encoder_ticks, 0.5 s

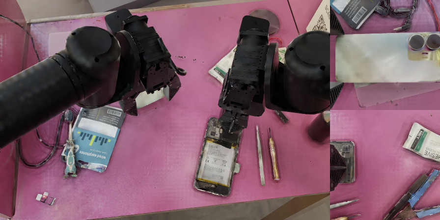R joints -80 -42 98 -99 -163 5 -73, 440 -137 39, 0 0 -100, -39 -92 0, 0. L joints -80 20 -93 -72 163 13 78, 514 27 37, 0 1 -100, 35 -94 -1, 74. Camera 154 41 773, 42 -5 -91, -13 -99 0
1137,1568,3167,927,194,2105,1222,0,1142,2274,986,1226,3907,2201,2930,74

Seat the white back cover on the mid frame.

1137,1568,3167,927,194,2105,1222,0,1141,2276,988,1224,3909,2201,2930,63
